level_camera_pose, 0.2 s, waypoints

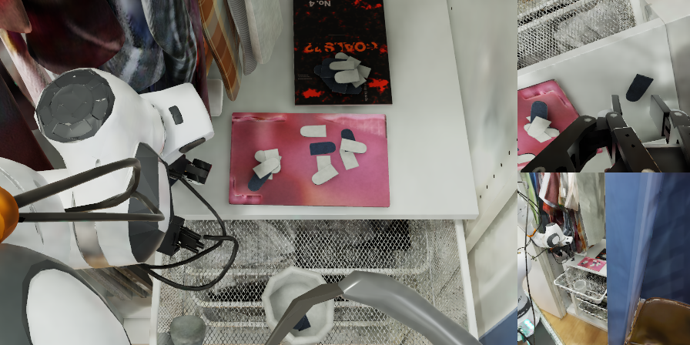R -130 829 413, 11 95 30, -93 -1 37, 34. Camera 869, -2 90 44, 100 2 0
R467707353511595530407499537034

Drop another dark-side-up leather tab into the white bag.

R467708356513594532408500538034
